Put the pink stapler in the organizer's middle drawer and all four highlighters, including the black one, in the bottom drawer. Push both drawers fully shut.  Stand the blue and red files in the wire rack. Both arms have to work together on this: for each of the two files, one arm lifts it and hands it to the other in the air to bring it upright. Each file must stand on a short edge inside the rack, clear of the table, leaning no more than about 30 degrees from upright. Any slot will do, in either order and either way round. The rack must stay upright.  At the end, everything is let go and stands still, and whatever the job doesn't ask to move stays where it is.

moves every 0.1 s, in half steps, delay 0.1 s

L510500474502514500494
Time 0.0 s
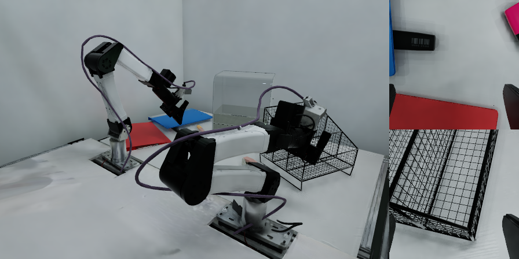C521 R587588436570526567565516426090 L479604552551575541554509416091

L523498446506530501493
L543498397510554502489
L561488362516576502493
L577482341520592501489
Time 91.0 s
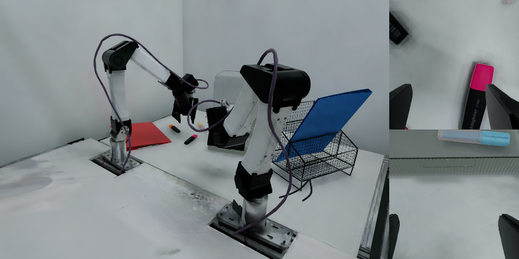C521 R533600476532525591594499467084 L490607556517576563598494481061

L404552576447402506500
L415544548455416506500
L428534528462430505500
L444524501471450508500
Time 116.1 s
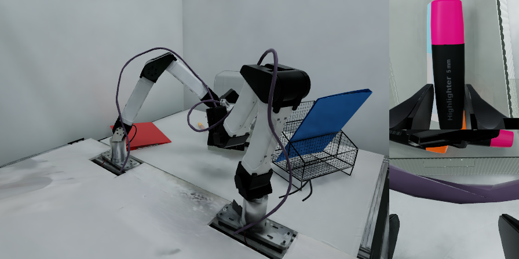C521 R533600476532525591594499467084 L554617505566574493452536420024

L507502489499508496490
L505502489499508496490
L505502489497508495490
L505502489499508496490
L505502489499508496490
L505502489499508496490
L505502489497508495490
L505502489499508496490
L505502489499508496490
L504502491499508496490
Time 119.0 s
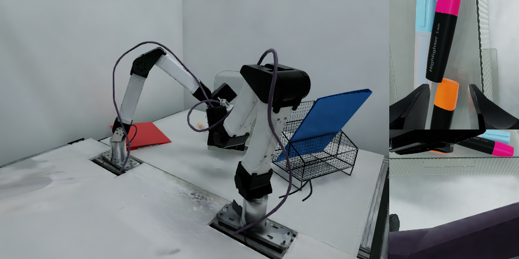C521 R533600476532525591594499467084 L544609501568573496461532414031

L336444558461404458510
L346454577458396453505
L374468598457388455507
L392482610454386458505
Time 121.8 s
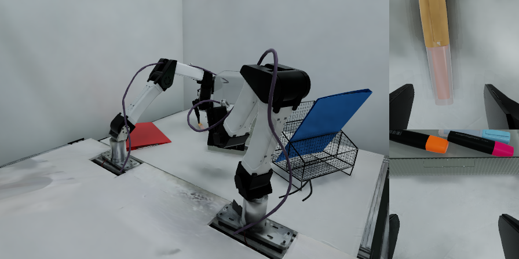C521 R533600476532525591594499467084 L513617580497593537598496518058

L474488506504492511500
L474490506504492511500
L474490506504492511500
L474490506504492511500
L474490506504492511500
L474490506504492511500
L474490506504492511500
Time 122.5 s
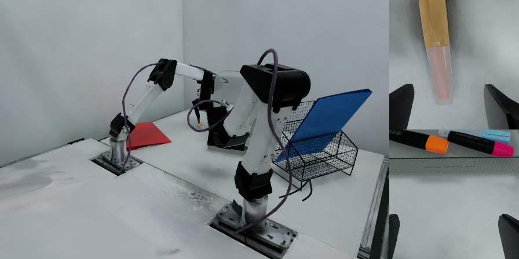C521 R533600476532525591594499467084 L513617580496593537598497518058

L478490505504492509500
L485492505504494507500
L491496502503496505500
L496498501
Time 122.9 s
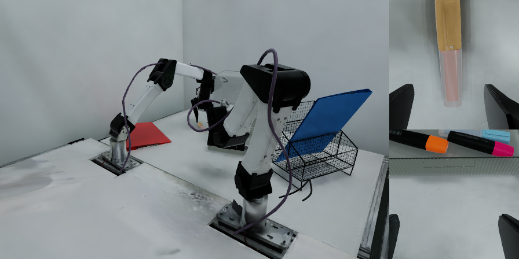C521 R533600476532525591594499467084 L510616580492592538598500521058

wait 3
L500504500
L500510500
L500514500
L502520500
L501526502500498500500
L500528502
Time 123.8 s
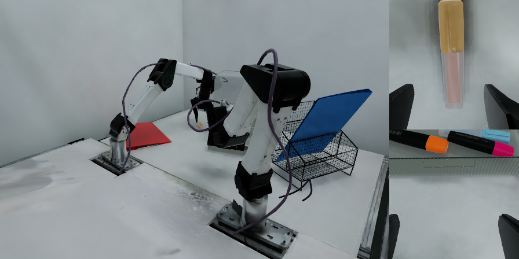C521 R533600476532525591594499467084 L510616581491592539598501521058

L500532502
L498532501
L496532499
L494536499
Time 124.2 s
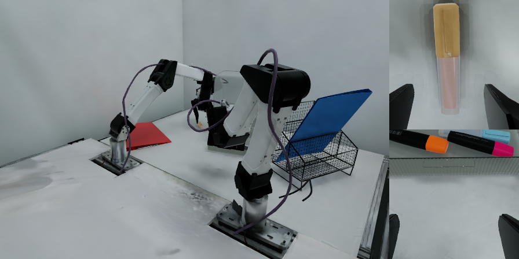C521 R533600476532525591594499467084 L511618582491592539598500522058

L495540497
L495538497
L495538497
L495538497
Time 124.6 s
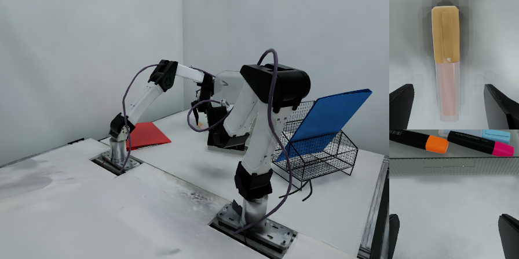C521 R533600476532525591594499467084 L510621581491592539598500522058

L495536497
L495538497
L493538496
L495538497
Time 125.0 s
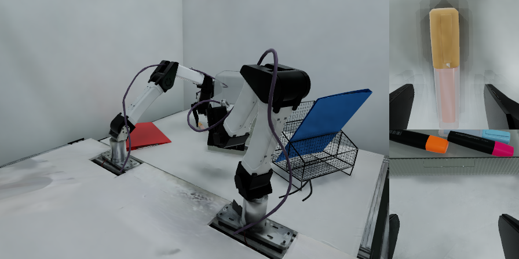C521 R533600476532525591594499467084 L511623582491592539598500522058

L493538496
L495538497
L493536494
L493538494
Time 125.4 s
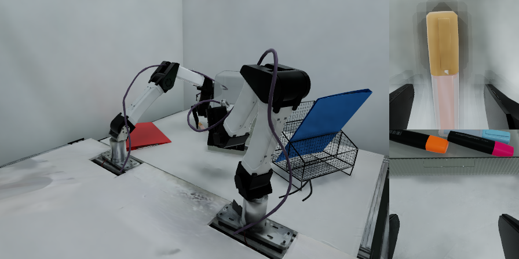C521 R533600476532525591594499467084 L511626582491592539598500522058

L493538494
L500500500500500500500
L500500500
hold
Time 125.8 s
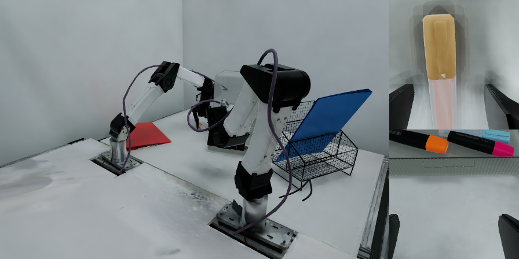C521 R533600476532525591594499467084 L511626582492591540597499522058

hold
hold
hold
L500502500500500500460
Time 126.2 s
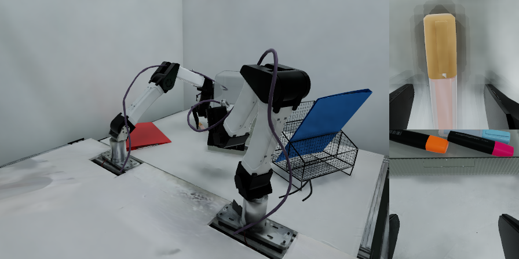C521 R533600476532525591594499467084 L511626582491592539597500522058

L500502500500500500460
L500502500500500500460
L500502500500500500487
L500502500500500500488
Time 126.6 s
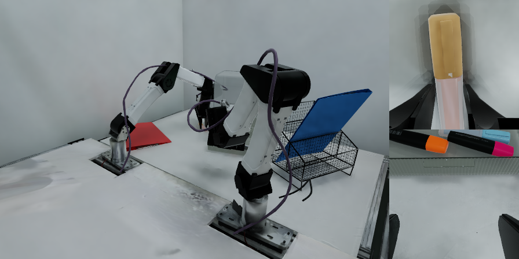C521 R533600476532525591594499467084 L511626582491592539597500522021

L500502500500500500488
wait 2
L500500500
L500488500
L500474500
L496450491499510498490
L494430482499518498490
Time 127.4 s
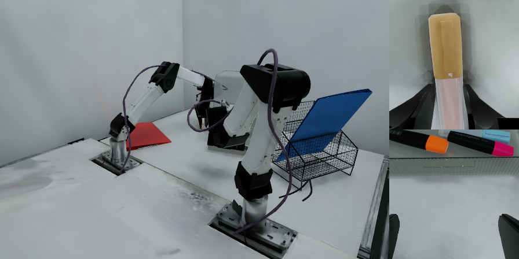C521 R533600476532525591594499467084 L511625582491592539597500522021

L485424451497546495490
L478410421496574493490
L473402395499600485490
L490396395508616475490
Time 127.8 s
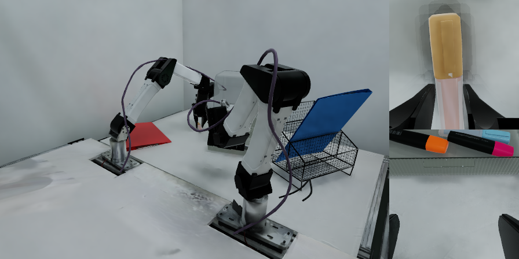C521 R533600476532525591594499467084 L504622574493594535600505506021

L498404395516626467490
L501414389523630462490
L505426384530632460490
L503430384537632455490
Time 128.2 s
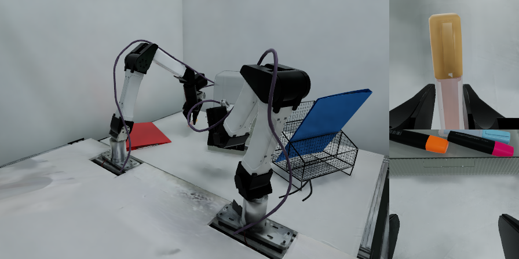C521 R533600476532525591594499467084 L497611557520593532590496457021

L513436384543632457490
L522444382547632456490
L548454384547632466490
L563464383547632474490
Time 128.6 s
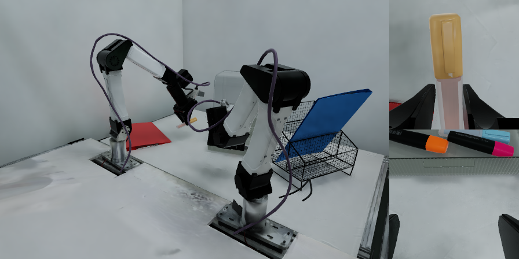C521 R533600476532525591594499467084 L493604536552582524547496412021

L601470392541628493490
L623478397537622511490
L647488409533608526490
L660492423529594536490
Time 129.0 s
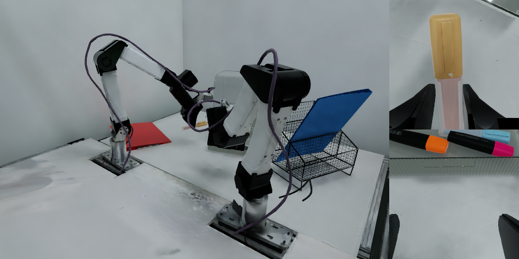C521 R533600476532525591594499467084 L505603522557582507498510400021

L638504438526574537490
L608514450522560538490
L570516463517546533490
L552510471512540526490
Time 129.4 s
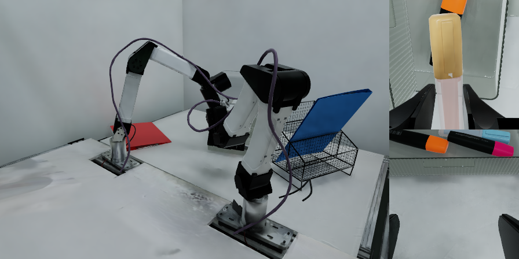C521 R533600476532525591594499467084 L530605513543590499461517409021

L532504477508532518490
L523498481505528512490
L514504483503522507490
L512512484501520502490
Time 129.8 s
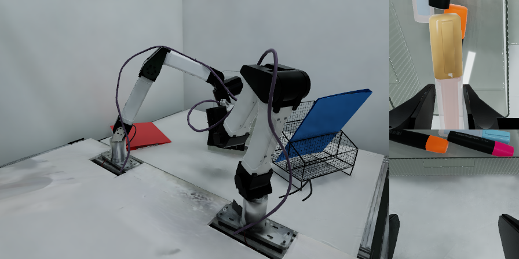C521 R533600476532525591594499467084 L536607512533594499450517415021

L508524485500520500490
L508532485500520498490
L507538487499518496490
L503546486499518496490
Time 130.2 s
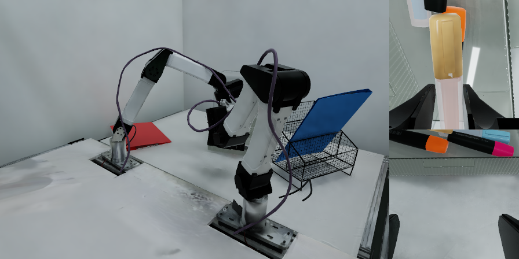C521 R533600476532525591594499467084 L536610512531595499445517418021

L501548486499516496490
L503546486499516494490
L507534487497514493490
L509524490497512493490
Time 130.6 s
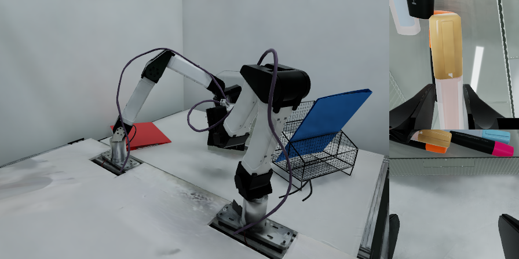C521 R533600476532525591594499467084 L535617512530595499442518420021

L511514488497512493490
L508512485497512495490
L504512484497510497490
L502512484495510497490
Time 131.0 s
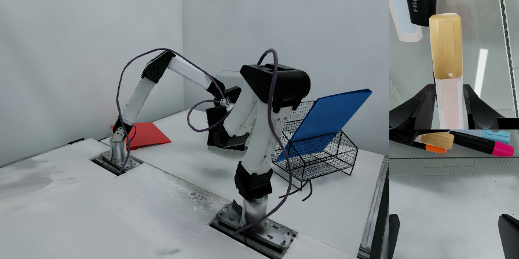C521 R533600476532525591594499467084 L536617512532595499442519421021

L500512484495510497490
L500512484495510497490
L500510482495510497490
L502508482495510497490
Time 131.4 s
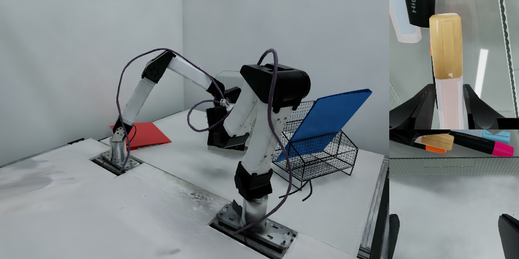C521 R533600476532525591594499467084 L536618512532595499442519421021

L502508482495510497490
L502508482495510497490
L502508482495510497490
L502508482495510497490
L500508482495510497490
L500506484494508499490
L503500488497506497490
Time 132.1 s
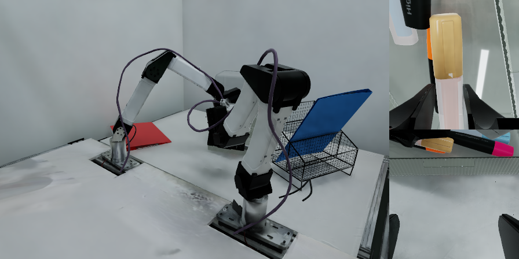C521 R533600476532525591594499467084 L535619512532595499441519422021

L504496491497504497490
L504496491497504497490
L504496491497504497490
L504496491497504497490
L504496491497504497490
L504496493
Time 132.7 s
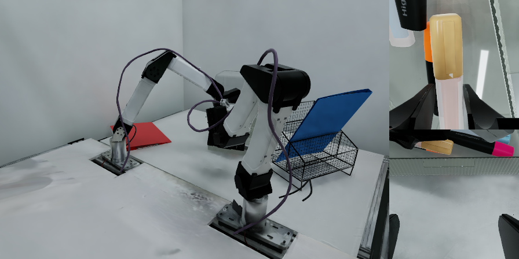C521 R533600476532525591594499467084 L535619512532595498440519422021

L501496494
L501496494
L501496496
L500496498
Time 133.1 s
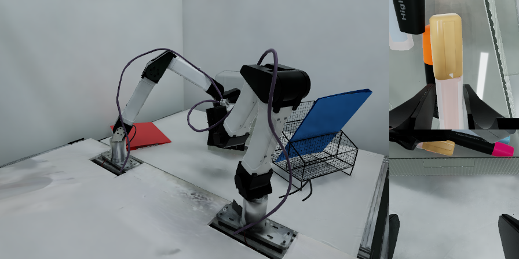C521 R533600476532525591594499467084 L536619511533594496439518423021

L500496498
L500494498500500498514
L500494498500500500508
L501476496498498500506
L503460495498496500500
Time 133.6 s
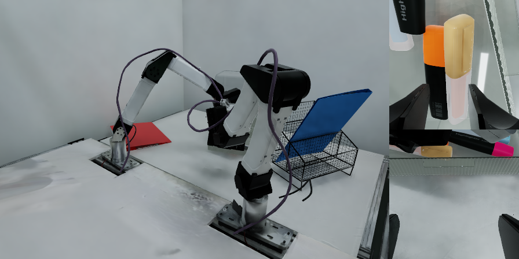C521 R533600476532525591594499467084 L536619511533594496439518423030

L504436493498492501500
L506412491496490501500
L489412493496486501500
L463428493495486503500
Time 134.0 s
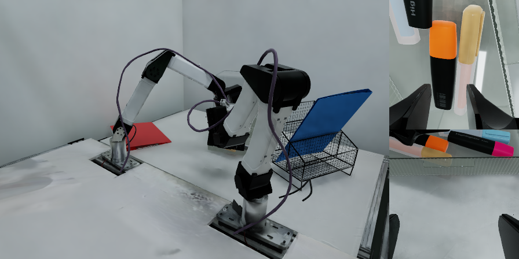C521 R533600476532525591594499467084 L537612511532594496440517422028

L403452500492482508500
L365458507489478510500
R501504504 L326468516483472510500
R502508509498500500500 L316470531480468508500
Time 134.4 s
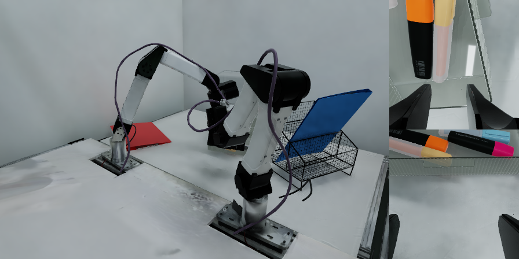C521 R533600476532525591594499467084 L524610510527596494443512419028

R512534538489500504500 L312482538476464507500
R518560564482500506500 L313490536473464508500
R525570584479500509500 L314500532471464508510
R520566591484496515500 L314508530473466508510
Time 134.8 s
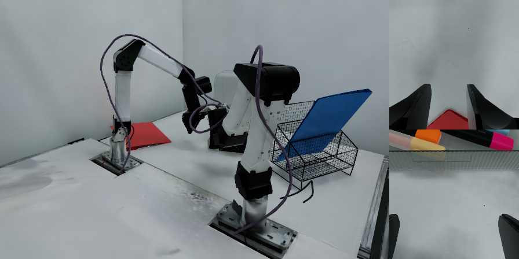C521 R537608479535533588593495465084 L496608518525596490460501408029

R506538571494492515500 L311512525474464506520
R497516555501492513500 L314514524476464505513
R490496535506492510500 L314514520481462504522
R490488526507494506500 L317514516484462500514
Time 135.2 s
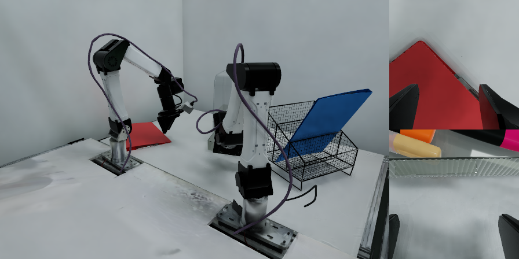C521 R539617487532542585594496466084 L463611527526596487488490401053

R495486521507498504500 L321512509490462500522
R498488518505500503500 L326510506495460497514
R498488518505500503500 L331508501503462497522
R498488518505500503500 L336508498507464496514
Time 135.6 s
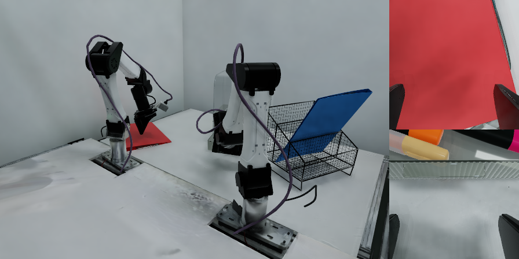C521 R539616488531541586594497467084 L438613532529595493514489402077

R498490516 L345514486509468498512
R500490516 L353516478511472498500
R500492516 L384522469508482500500
R498490516 L409524466506488499500
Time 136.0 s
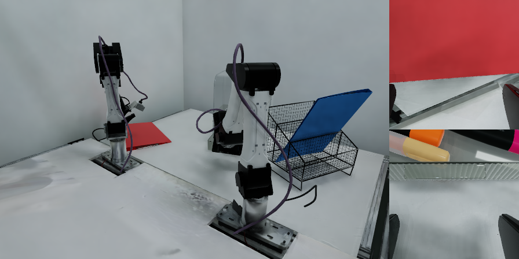C521 R539616488531541586594497467084 L408615532528596509542496409090

R500490516 L447524471
R500490516 L469520474501502496500
R500492516 L488514481499504496500
R500492516 L502508484497504493500
